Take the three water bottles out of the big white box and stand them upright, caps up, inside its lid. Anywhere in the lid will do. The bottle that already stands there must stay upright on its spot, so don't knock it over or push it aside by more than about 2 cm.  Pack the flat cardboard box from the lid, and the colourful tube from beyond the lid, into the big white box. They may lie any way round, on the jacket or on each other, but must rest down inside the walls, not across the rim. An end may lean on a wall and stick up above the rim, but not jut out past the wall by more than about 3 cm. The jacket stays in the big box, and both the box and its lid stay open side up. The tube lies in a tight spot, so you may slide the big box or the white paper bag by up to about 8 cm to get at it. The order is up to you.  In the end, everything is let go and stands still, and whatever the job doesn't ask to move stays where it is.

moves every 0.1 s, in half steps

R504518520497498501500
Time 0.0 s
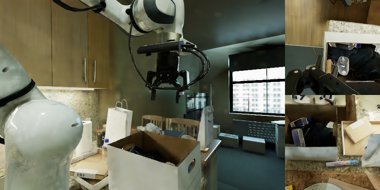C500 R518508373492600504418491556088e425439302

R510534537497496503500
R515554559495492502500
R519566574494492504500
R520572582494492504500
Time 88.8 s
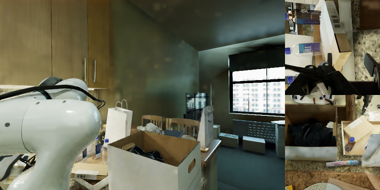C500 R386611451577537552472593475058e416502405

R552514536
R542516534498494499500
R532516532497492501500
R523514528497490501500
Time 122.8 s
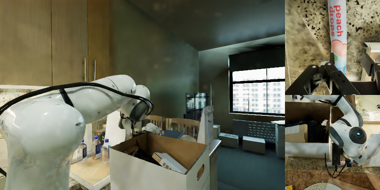C500 R486614510497600500441498419052e484503399

R508548526504506495500
R507542527505504494500
R508540526505504494500
R510536526505504494500
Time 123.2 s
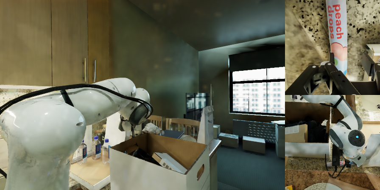C500 R486618510496600499440497420052e483506400

R510534526505502494500
R512532527506502492500
R510530526506502492500
R511528525506502492500
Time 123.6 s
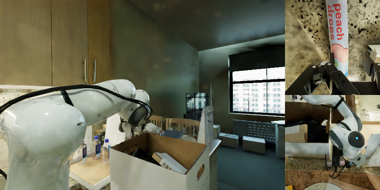C500 R486620510496600499440497420052e483508400

R511526525506502492500
R511526525506502492500
R511526525506502492500
R510526522506502492500
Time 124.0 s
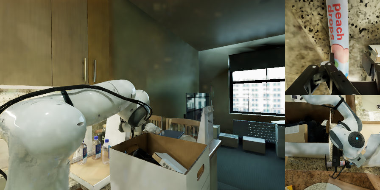C500 R486620511497600499439497420052e482508400

R510526522505502494460
R507524519505502494460
R503520512503502497460
R500518504501502498460
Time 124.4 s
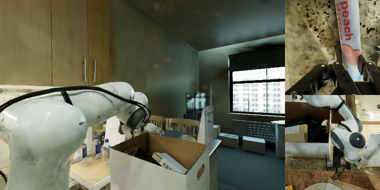C500 R487622513499600501440501420029e481511401

R503506503500502500469
R503506499500502500472
R502506496500500500474
R502506495500500500474
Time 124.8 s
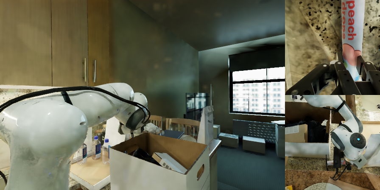C500 R487622514500600502439501421026e480511402

R502506495500500500474
R501506494
R503476497
R505446498500498500490
R513404499500500500490
R521362498498502499490
R536330494496506498490
R532358484494504499490
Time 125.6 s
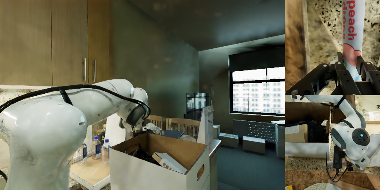C500 R490609518502600504438504422026e481506401

R537358477492506499490
R543362473491510500490
R553354471491514500490
R565344472491520500490
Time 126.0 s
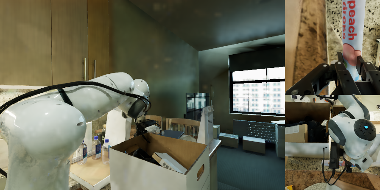C500 R499592518505600503434506425026e481499399

R574340472493522501490
R577342465493526501490
R576346458493528501490
R567350440495532502490
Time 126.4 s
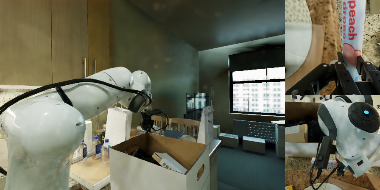C500 R512572516509600501425508435026e482492397

R556352424497534501490
R532360396499538502490
R511398404498526504490
R493406380497526503490
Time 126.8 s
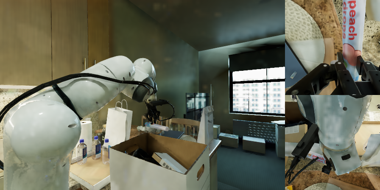C500 R521555509510600503414510449026e486481390

R477424376497524501490
R467432369500526500490
R463438363500524500490
R466454381498518499490
